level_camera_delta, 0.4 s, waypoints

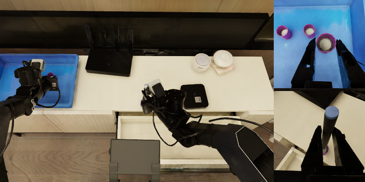R 49 706 344, -43 44 78, 88 0 48, 14. L -341 756 430, 0 63 77, 100 0 -1, 26. Camera 854, 2 90 44, 100 -2 0

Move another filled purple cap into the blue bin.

R500500500500500500486 L494542499499499500494
